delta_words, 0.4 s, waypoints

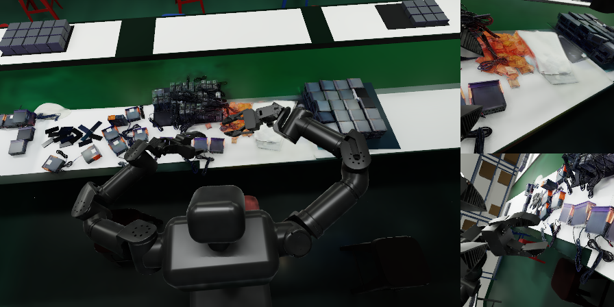R -39 926 622, -90 43 -2, 17 31 -93, 38. L -152 1056 630, 65 63 43, -19 68 -71, 59. Camera 1232, -2 88 48, 100 2 0

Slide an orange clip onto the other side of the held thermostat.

R right 0 tipaway 0 open 1 L left 4 up 4 tipleft 1 open 1
